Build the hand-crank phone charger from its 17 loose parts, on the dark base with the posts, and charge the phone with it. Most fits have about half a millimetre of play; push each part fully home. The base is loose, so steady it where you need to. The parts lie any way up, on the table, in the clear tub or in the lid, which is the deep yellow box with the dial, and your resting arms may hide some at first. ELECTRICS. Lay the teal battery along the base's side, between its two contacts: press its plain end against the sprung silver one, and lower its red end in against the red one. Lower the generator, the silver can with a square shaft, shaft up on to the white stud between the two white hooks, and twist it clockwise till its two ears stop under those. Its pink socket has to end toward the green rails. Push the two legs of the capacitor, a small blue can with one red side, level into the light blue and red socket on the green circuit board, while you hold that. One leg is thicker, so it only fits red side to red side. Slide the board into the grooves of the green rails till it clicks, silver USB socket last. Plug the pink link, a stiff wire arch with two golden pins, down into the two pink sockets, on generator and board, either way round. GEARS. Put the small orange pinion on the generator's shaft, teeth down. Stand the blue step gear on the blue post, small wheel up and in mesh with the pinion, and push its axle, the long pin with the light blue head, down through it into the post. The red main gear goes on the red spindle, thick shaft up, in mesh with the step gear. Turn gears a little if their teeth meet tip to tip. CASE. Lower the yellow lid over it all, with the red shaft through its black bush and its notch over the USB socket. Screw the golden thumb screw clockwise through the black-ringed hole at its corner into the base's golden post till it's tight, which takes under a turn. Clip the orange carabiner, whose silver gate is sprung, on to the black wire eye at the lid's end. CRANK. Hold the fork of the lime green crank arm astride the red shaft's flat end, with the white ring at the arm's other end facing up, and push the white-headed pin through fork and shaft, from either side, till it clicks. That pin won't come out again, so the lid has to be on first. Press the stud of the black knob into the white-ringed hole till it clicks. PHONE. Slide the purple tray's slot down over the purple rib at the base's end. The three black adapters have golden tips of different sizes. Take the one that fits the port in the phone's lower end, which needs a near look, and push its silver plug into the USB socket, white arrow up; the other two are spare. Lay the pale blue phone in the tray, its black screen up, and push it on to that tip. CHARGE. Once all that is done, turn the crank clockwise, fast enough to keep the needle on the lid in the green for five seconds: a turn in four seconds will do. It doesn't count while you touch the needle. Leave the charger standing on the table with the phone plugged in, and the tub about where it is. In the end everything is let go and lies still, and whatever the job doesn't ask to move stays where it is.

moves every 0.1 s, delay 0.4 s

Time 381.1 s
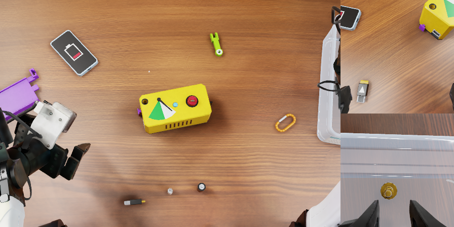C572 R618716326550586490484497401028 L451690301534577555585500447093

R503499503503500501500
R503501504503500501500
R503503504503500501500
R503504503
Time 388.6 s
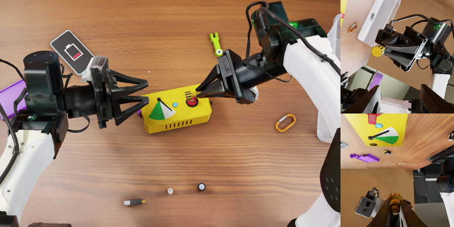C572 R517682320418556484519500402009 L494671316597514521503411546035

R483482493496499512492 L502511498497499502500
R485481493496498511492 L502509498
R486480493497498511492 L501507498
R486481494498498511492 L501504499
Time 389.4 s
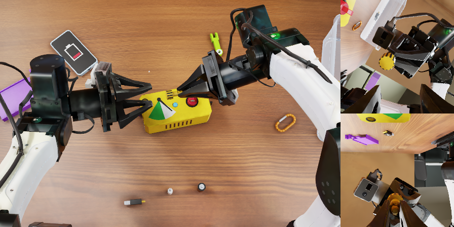C572 R508680320411543483519502402009 L495674315596517521503415553035

R495482494499498507492
R495483495499498507492
R495483495499498507492
R496484495500498506492
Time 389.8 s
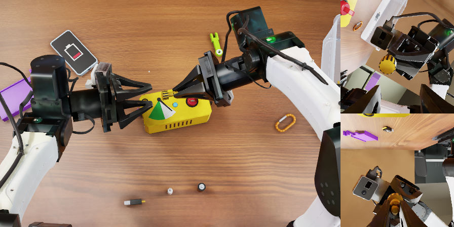C572 R506680319410540482519500402009 L495674315596517521503415553035

R497487497501499505492
R499490498501499503492
R500493499
R500497500
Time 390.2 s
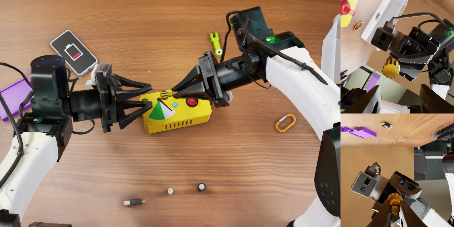C572 R505678319409537481520500402009 L495674315596517521503415553035

R500498502
R500498502
R500498501
R500498502
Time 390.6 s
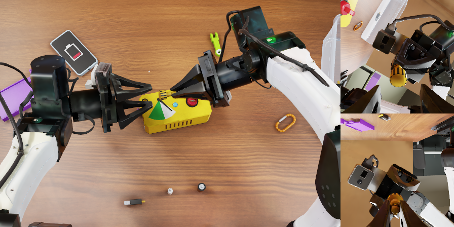C572 R504676318408534480521500402009 L495674315596517521504415553035

R500498502
R500498502
hold
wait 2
L505498500
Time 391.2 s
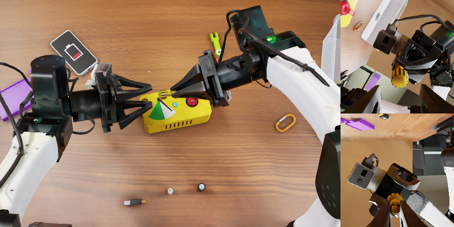C572 R504675318408534480521501402009 L495674315596517521504415553035

L509496501501499501500
L510495501
L508498504500497502500
L506500505500497501500
L505500505
L506501505
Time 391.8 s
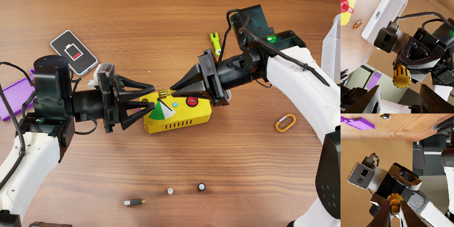C572 R504675318408534480521501402009 L497674315597517520504415552035

L507502505
L506502505498498501500
L504502504498498501500
L502500504
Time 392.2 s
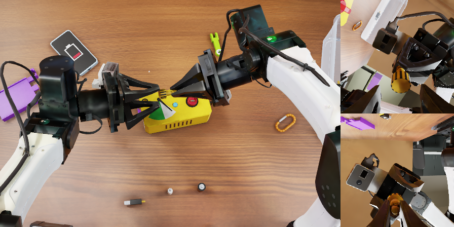C572 R504675318408534480521501402009 L499674315596518521505414551035

L501500504
L501500504
L501500504
L501499504
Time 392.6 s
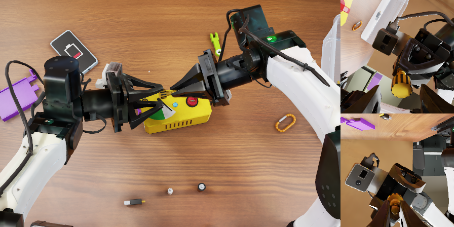C572 R504675318408534481521501402009 L500675315596518520505415552035

L501498503
L500498503
L500497502
L500497502
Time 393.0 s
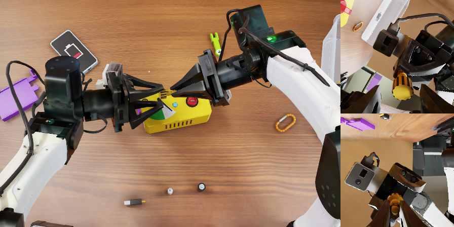C572 R504675318408534481521501402009 L501675316596519521505415553035

L500497501
L500497501
L500497501
L500497501
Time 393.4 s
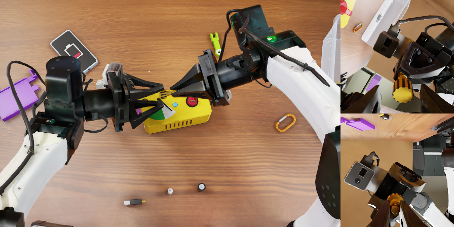C572 R504675318408534481521501402009 L501675316596519522505416554035

L500497501
L500498501
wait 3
L500499500500500500465
L500499500500500500465
L500500499499500500482
L500500499500500500482
L500500499500500500482
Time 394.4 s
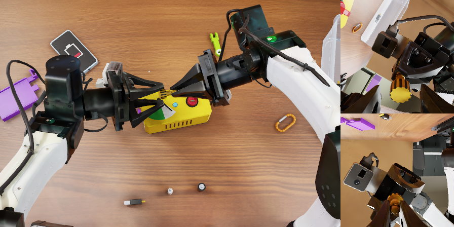C572 R504675318408534480521501402009 L501675316596519522505415553027

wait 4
R500500500500500500514
R500500500500500500512
R500500500500500500508
hold
hold
hold
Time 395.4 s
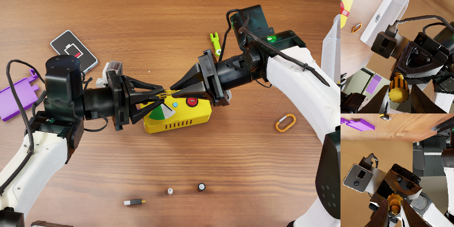C572 R504675318408534480521501402016 L501675316596519522505415553018

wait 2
R506498501
R511497503
R512496504
R512498507503501502500
R510501507
R509501505
